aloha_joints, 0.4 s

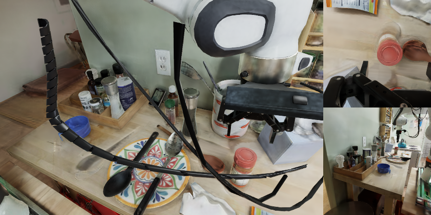R joints -37 25 -18 -96 10 122 -68, 410 -540 187, 0 -3 -100, -15 99 -3, 88. Camera 35 -540 528, 68 44 -58, 49 -87 -8
[-0.650, 0.443, -0.314, -1.669, 0.173, 2.128, -1.191, 1.00]

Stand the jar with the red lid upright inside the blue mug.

[-0.674, 0.509, -0.300, -1.583, 0.205, 2.073, -1.214, 1.00]
